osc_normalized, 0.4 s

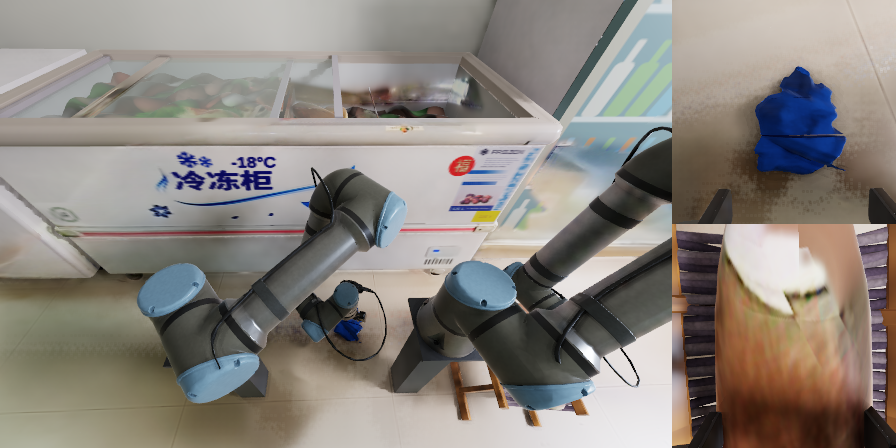R 8 -645 350, 7 -1 -100, -10 -100 0, 87. L 186 -70 201, 23 -7 -97, -31 -95 0, 88. Camera -263 -4 1220, 68 -2 -73, -2 -100 1

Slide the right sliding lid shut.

[0.056, 0.013, 0.611, 0.002, 0.001, 0.004, -0.98, 0.000, 0.000, 0.000, 0.000, 0.000, 0.000, -1.00]
